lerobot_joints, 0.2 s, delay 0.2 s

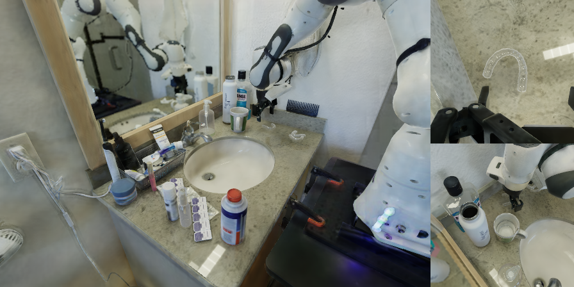R joints -23 37 -8 -107 -13 145 -5, 541 -355 60, -7 -20 -98, 26 94 -21, 87. Camera 93 582 499, 56 -66 -51, -77 -64 -1
{"j1.pos": -23.3, "j2.pos": 36.7, "j3.pos": -7.7, "j4.pos": -106.9, "j5.pos": -12.9, "j6.pos": 145.4, "j7.pos": -4.8, "grip.pos": 100}

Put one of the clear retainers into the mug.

{"j1.pos": -23.5, "j2.pos": 40.0, "j3.pos": -8.1, "j4.pos": -105.6, "j5.pos": -13.0, "j6.pos": 147.7, "j7.pos": -4.2, "grip.pos": 50}
